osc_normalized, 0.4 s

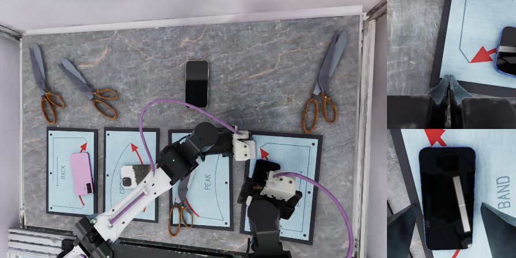R 274 -283 39, 56 -14 -82, -23 -97 1, 82. L 407 -244 24, 6 -91 -41, -100 -7 1, 0. Camera 456 -199 681, -3 19 -98, 1 -98 -19

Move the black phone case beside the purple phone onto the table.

[-0.003, 0.009, -0.054, 0.000, 0.000, 0.000, -1.00, -0.003, 0.000, 0.006, 0.002, -0.003, 0.001, 1.00]
